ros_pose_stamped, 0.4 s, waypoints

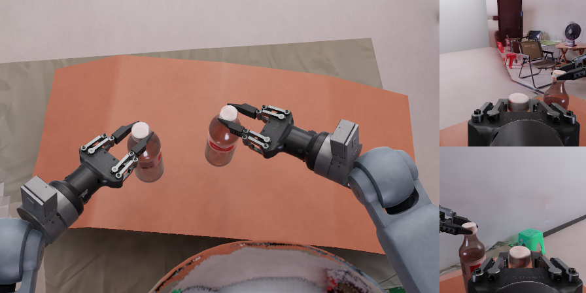R 430 1 416, 49 83 -25, 85 -52 -6, 33. L 395 155 423, 76 -58 -30, -61 -79 -3, 33. Camera 78 17 1186, 35 0 -94, -1 -100 0
right_pose: {position: {x: 0.4302, y: 0.0005, z: 0.4162}, orientation: {x: -0.698, y: -0.369, z: -0.524, w: 0.321}}
right_gripper: {position: 0.0329}
left_pose: {position: {x: 0.3950, y: 0.1553, z: 0.4226}, orientation: {x: 0.760, y: -0.271, z: 0.563, w: 0.180}}
left_gripper: {position: 0.0328}

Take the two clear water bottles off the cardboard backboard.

right_pose: {position: {x: 0.4293, y: 0.0006, z: 0.4295}, orientation: {x: -0.699, y: -0.368, z: -0.522, w: 0.322}}
right_gripper: {position: 0.0000}
left_pose: {position: {x: 0.3956, y: 0.1560, z: 0.4355}, orientation: {x: 0.761, y: -0.271, z: 0.562, w: 0.179}}
left_gripper: {position: 0.0000}
